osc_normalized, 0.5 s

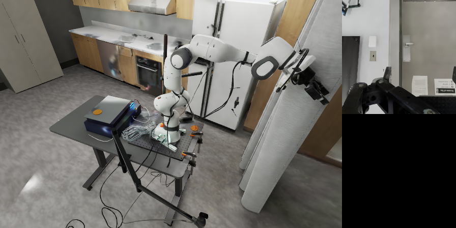R 109 735 620, 20 82 -54, -97 24 -1, 87. Camera 932 363 1027, -73 -29 -61, -37 93 0

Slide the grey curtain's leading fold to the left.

[-0.106, 0.024, 0.003, 0.007, 0.002, 0.006, -0.99]
